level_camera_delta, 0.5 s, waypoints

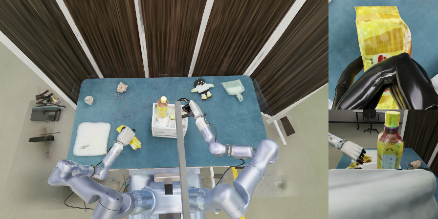R 95 913 402, -97 23 10, 9 -4 99, 82, tips -14 84 131, -24 151 141, -26 84 88, -42 83 81, -55 84 64. L -224 1123 312, -9 98 18, 73 -6 68, 58, tips 25 89 121, 46 139 138, 36 81 79, 48 81 65, 66 80 60. Camera 1229, 2 92 40, 100 -2 0

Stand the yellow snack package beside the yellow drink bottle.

R563520476507502482506t500500500i500500500 L575364489553530523456t500500500r500500500
